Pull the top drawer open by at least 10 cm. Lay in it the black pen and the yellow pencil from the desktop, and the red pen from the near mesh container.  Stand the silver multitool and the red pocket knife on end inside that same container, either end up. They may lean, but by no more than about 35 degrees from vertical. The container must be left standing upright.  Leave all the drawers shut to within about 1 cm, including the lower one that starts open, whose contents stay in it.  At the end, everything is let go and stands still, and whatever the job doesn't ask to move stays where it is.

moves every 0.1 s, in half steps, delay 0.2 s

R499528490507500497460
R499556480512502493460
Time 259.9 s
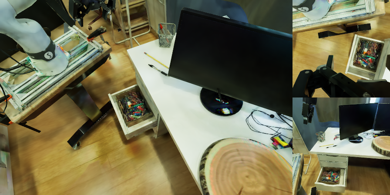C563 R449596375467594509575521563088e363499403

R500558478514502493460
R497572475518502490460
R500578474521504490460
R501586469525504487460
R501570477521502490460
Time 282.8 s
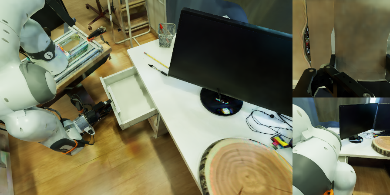C563 R449710350580498560499400498080e405593304

R504498500
R504498500
R506498502
R506498502
R506498502
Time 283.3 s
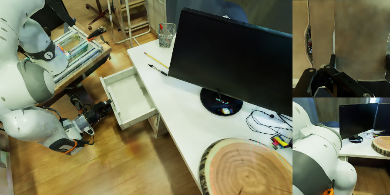C563 R449710350580500560501400499080e405591304

R506498502
R506498502499500497514
R506498502499500497508
R504498500499500497508
R501498503
R497496505
R493498503
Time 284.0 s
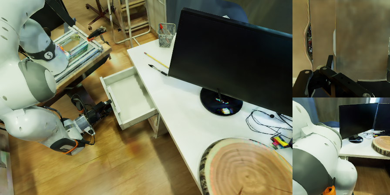C563 R450710350580501560501400501088e406591304

R493498500
R494496501
R496496502
R499496502
R499496502
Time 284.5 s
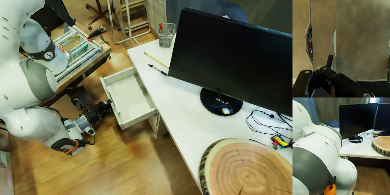C563 R449710350580501560501400501088e406591304

R470498488
R442498475502500501500
R447498475
R450480475495494511500
R458462480490484522500
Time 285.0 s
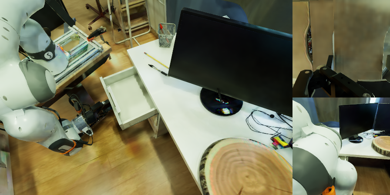C563 R445710349580501560501400500088e406590304

R472438489486476534500
R482422495483468546500e575320524
R492410505481464552500
R495404511482464555500
R495406518481466556500
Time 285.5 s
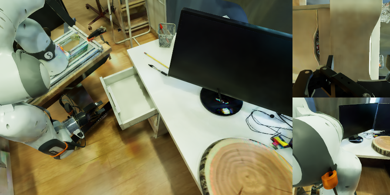C563 R437705345575514565513401506088e409578304

R492410523481468556500
R496418528479470555500
R499422531479470555500
R506428535479470555500
R513432539477472554500
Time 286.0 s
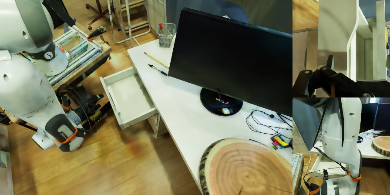C563 R437691348552541575539411522088e423548317

R523438546475472553500
R530440550474474552500
R541444550471476548500
R552446552470480543500
R554450546471486534500
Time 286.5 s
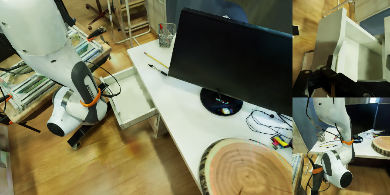C563 R441682357521561577558429540088e431528339

R560454543469490526500
R564456541470494521500
R570456540468496517500
R557462529473498513500
R563464531473498509500
